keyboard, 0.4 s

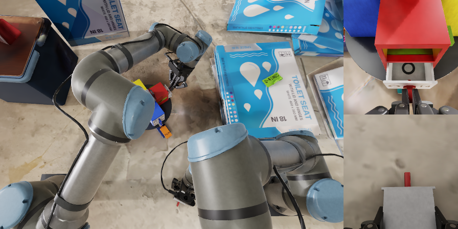R 61 924 -93, -19 89 -41, -91 0 42, 60. L 8 834 441, -46 82 -34, -59 1 81, 8. Camera 945, 1 94 33, 100 -1 0

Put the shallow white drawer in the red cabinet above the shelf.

R> x41 L> a3 r1 s2 x8
